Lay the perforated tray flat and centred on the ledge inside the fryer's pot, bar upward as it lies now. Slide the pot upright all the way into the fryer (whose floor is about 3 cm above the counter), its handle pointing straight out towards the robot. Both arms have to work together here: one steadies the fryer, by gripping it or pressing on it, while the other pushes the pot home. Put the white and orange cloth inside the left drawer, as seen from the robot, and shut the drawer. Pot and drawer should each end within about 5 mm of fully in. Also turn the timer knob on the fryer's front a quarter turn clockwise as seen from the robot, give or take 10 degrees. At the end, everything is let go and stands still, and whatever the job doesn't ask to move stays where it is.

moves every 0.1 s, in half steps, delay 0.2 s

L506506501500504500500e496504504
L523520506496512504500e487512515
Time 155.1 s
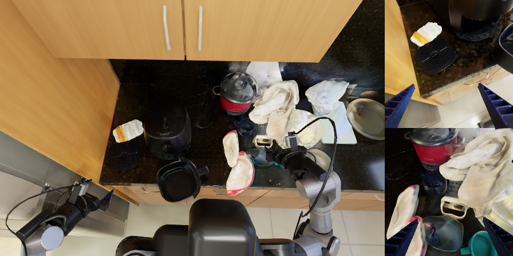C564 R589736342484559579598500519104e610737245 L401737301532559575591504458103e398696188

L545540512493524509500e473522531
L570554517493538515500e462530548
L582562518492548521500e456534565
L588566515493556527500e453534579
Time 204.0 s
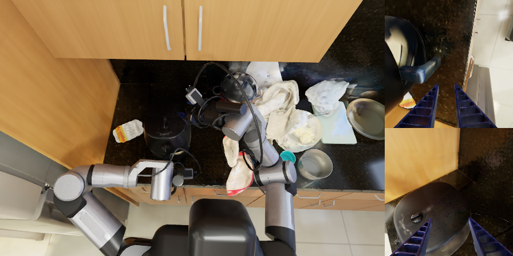C564 R485697368431550552560500580060e568700299 L466749314500595531500531405027e406672286

R500492500
R500494500
R500496500
hold
hold
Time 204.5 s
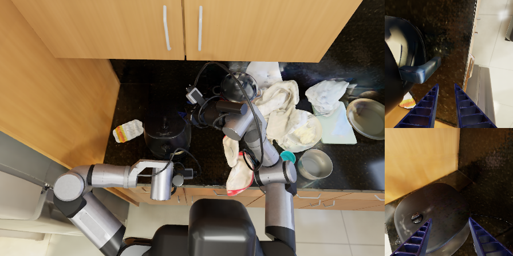C564 R485697368430549552560500580060e568700299 L466749314500595531500531405027e406672286

hold
L500502498e498502500
L500508496498504500500e496508500
L501516494496506498500e494516503
L503526490494506497500e490526503
L503534488492506497500e488534503
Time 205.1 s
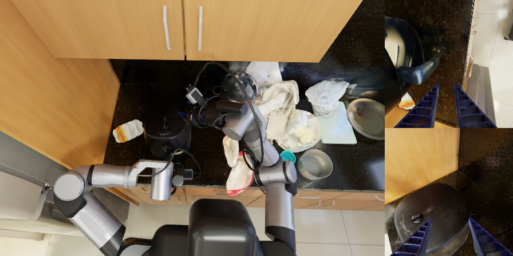C564 R485696368430549552560500580060e568700299 L466750313500595530499530405027e406673286

L500540484490508497500e486542501
L500546478487510495500e482548498
L499550474487510493500e477554494
L499552472487510493500e477558490
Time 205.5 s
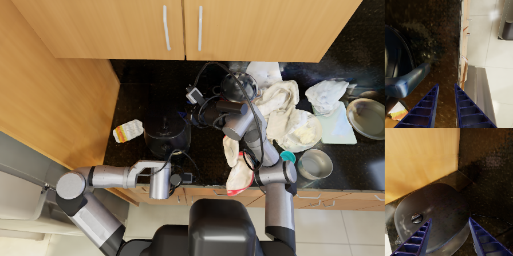C564 R485696368430549552560500580060e568700299 L466758310503597523493523403027e404680287

L497554468487510493500e474560484
L494556464485510491500e474562478
L492558461485508491500e471564471
L490558461487506491500e472562465
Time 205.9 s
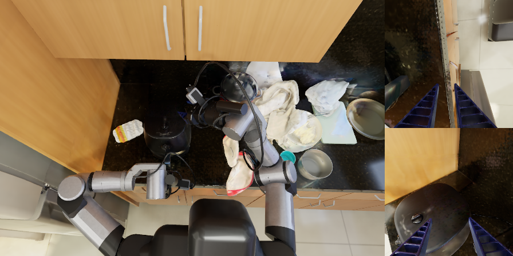C564 R485696368430549552560500580060e568700299 L466769304509599513486515402027e399692284

L488556455487506491500e472560459
L483554453489504493500e473556452
L481552454489504493500e475552448
L479550452489504495500e476548442
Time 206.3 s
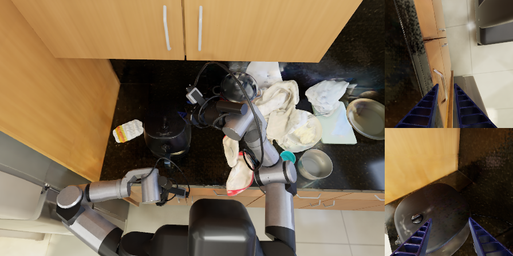C564 R485696368430549552560500580060e568700299 L463781296515599504481506402027e393705276

L475546454491500495500e478540440
L473542450492500497500e478532438
L469540453492500499500e482526437
L469536455492500499500e484520439
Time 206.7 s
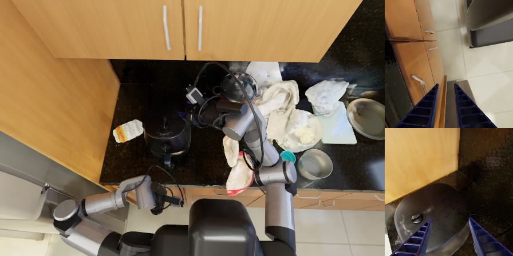C564 R485696368430549552560500580060e568700299 L458791286519598496478501402027e388714265

L470532457494500501500e486514441
L470526459494500501500e489510447
L474522462e491506453
L477518470496498502500e492502461
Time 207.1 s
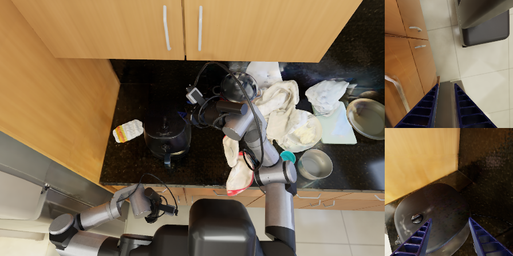C564 R485696368430549552560500580060e568700299 L452798277519598491477496403027e385718253

L479514474e495502470
L486508483e496500476
L491504491e499498486
L496502498e500500496
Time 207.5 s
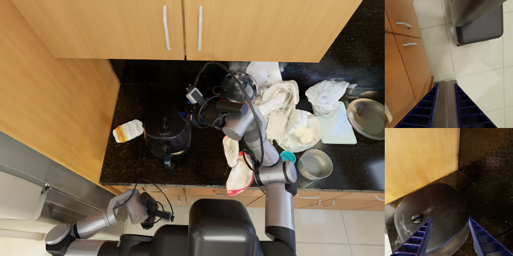C564 R485696368430549552560500580060e568700299 L447802270518598488477493403027e384719245

hold
hold
hold
hold
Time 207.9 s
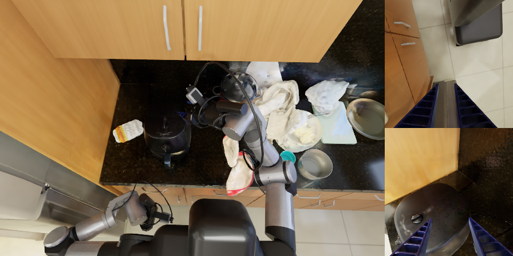C564 R485696368430549552560500580060e568700299 L447802269518598488478493403027e383719243

L503502506e500502500
L512508517506496495500e501508492
L523516532515492488500e504514478
L529522547523488484500e504520461
L530524557526484481500e507524453
L525524566532482481500e510526443
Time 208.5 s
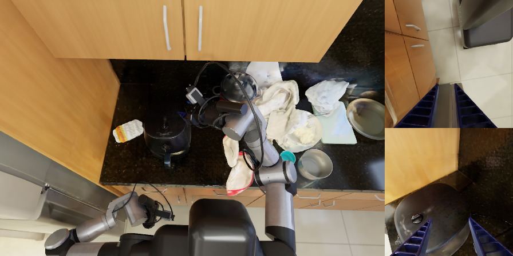C564 R485696368430549552560500580060e568700299 L450804275524597498481502402027e384721240

L515520569536482482500e516524434
L500514566539482484500e519522426
L486508562541484490500e522516419
L473502549542486494500e526510419
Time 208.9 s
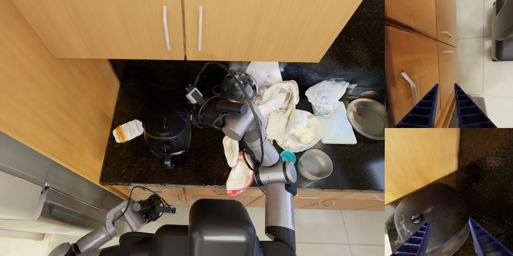C564 R485696368430549552560500580060e568700299 L455808290536590526494530405027e387726228

L465496536540488498500e528502417
L456494520536490502500e530498421
L456492504531494505500e533492424
L457492492527498509500e532488433
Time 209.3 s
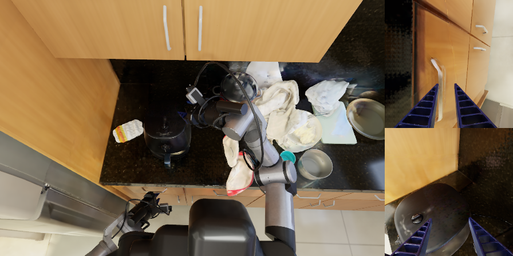C564 R485696368430549552560500580060e568700299 L450807301535575556503559419027e392727211

L464492485523500510500e530486441
L472494481517502508500e526486453
L478496484511502507500e519488466
L487500489507500505500e512494481
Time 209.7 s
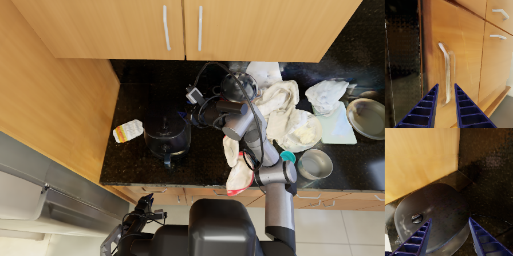C564 R485696368430549552560500580060e568700299 L442804300531564570499574433027e398725198

L493500495e505498491
L500502496
hold
hold
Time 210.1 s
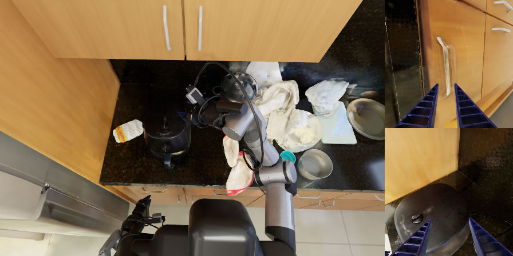C564 R485696368430549552560500580060e568700299 L440804298529562573496577436027e400724195

hold
L505510508
L508518517
L508520521498500498500
L506514516
L506514516
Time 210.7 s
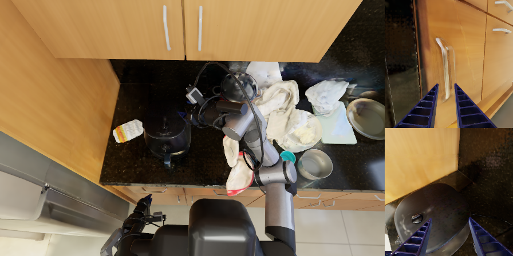C564 R485696368430549552560500580060e568700299 L441806300529562573497577436027e400727196

L506518520
L506514516
L506514516
L508518517
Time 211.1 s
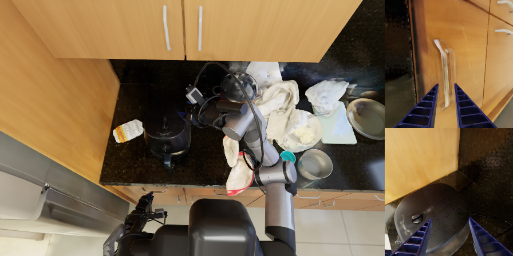C564 R485696368430549552560500580060e568700299 L442809304530562572497576436027e400731200

L508514515
L503506506
Le493498507
L500502500500500500473
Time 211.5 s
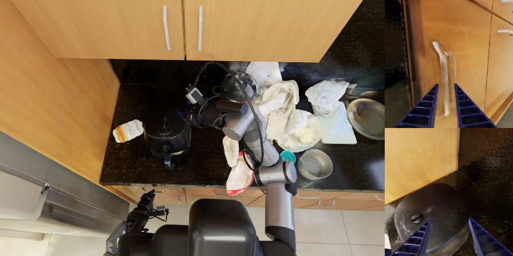C564 R485696368430549552560500580060e568700299 L443812307530562572497576436027e401734203

L500502500500500500473
L500502500500500500487
L500502498500500500493
L500502498500500500493
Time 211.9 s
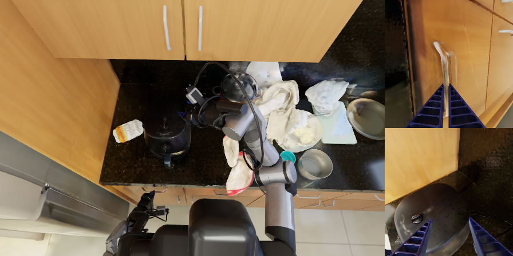C564 R485696368430549552560500580060e568700299 L443812307530562573497577436009e400734203

L500504498498500500492
L499504486
L497502474
L497502466
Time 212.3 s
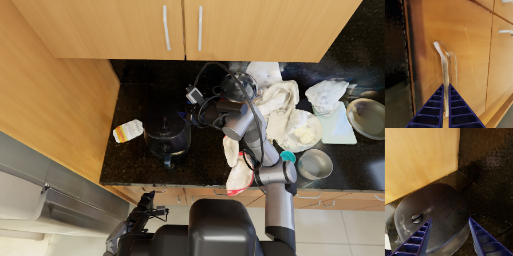C564 R485696368430549552560500580060e568700299 L443812307530562573497577436009e400733203

L499502468
L499502468
L498502480
L498502480
